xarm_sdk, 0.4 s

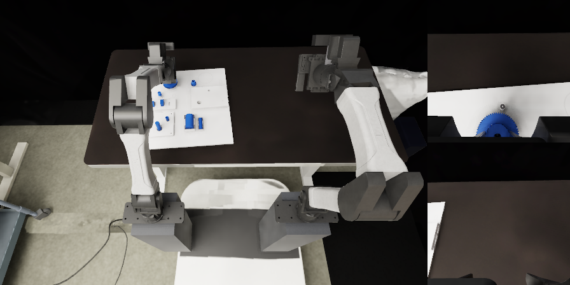R 335 -250 237, 77 1 -64, 0 -100 -1, 72. L 541 239 42, 73 -1 -68, -1 -100 0, 30. Camera -192 38 848, 47 1 -88, 0 -100 -2
right.set_servo_cartesian([335.4, -250.0, 236.7, -178.7, -50.0, -0.9])
right.set_gripper_position(832)
left.set_servo_cartesian([540.5, 239.0, 42.4, -179.9, -47.0, -0.9])
left.set_gripper_position(339)

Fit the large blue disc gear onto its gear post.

right.set_servo_cartesian([335.3, -249.8, 236.4, -178.8, -49.9, -0.8])
right.set_gripper_position(834)
left.set_servo_cartesian([541.1, 239.0, 32.6, -179.9, -44.8, -0.9])
left.set_gripper_position(0)
